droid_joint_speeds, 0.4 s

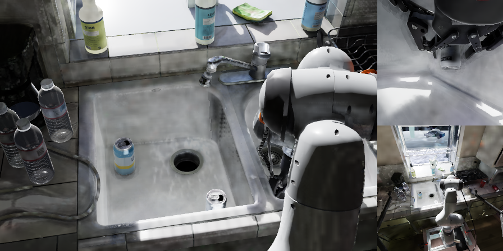R joints -14 29 -8 -124 13 132 -57, 429 -150 -172, -30 24 -92, 36 -87 -34, 87. Camera -261 239 890, 70 -12 -71, -17 -99 0

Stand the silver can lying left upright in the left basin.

[0.01, 0.00, -0.01, 0.01, 0.00, -0.01, 0.00, 0.36]
